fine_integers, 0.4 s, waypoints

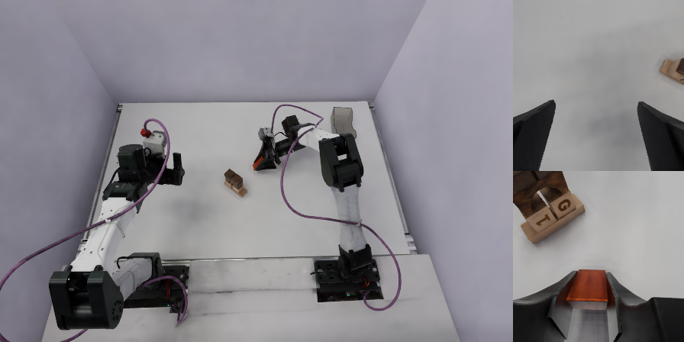R 400 -32 39, -21 93 -31, 98 19 -11, 29. L 310 263 168, 78 -25 -57, -25 -96 8, 91. Camera -166 18 952, 51 -4 -86, -4 -100 3
40040,-3162,3901,-13170,-14707,-8253,2940,31033,26308,16797,26161,-2785,13433,9077

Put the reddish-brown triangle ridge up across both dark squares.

37046,-6863,7911,-18554,-14965,-5898,1722,31048,26326,16822,26158,-2776,13446,9080
